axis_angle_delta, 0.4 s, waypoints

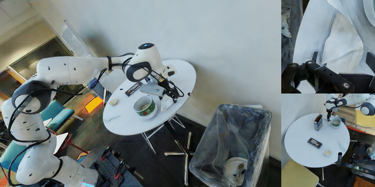R 605 -263 14, -4 13 -99, -6 99 13, 88. Camera 243 -761 509, 38 78 -50, 60 -62 -50

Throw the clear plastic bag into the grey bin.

position: 0.0 0.1 -0.2; rotation: -0.55 -0.81 -0.21 1.7; gripper: 4.4
